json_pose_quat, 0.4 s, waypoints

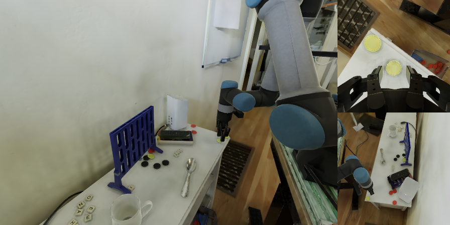R 322 -270 34, 0 1 -100, -42 91 1, 43. Camera 323 548 525, 32 -85 -42, -93 -36 1
{"arm": {"position": [0.322, -0.270, 0.034], "rotation": [0.001, 0.216, -0.976, -0.004], "gripper": 0.043}}

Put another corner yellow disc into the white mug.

{"arm": {"position": [0.322, -0.271, 0.022], "rotation": [0.001, 0.217, -0.976, -0.003]}}
